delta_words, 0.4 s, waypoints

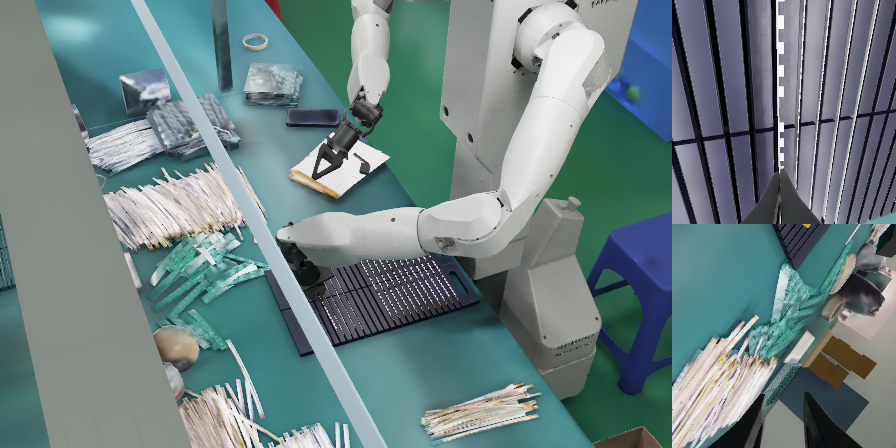R -50 1392 1681, -62 53 -58, -4 -76 -65, 23. L -38 1510 1365, 28 95 11, 89 -30 35, 1. Camera 1556, 0 68 73, 100 0 0

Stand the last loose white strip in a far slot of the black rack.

R right 0 open 1 L right 3 down 8 away 3 tipaway 1 tipright 1 close 1
